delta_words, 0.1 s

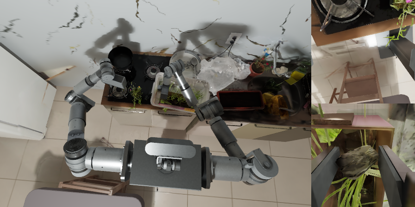R 70 1136 479, -1 100 0, 21 0 98, 30. L -253 1061 483, 0 100 -1, 95 0 -32, 80. Camera 1308, 0 94 33, 100 0 0

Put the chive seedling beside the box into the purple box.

R down 12 near 1 tipaway 0 close 3
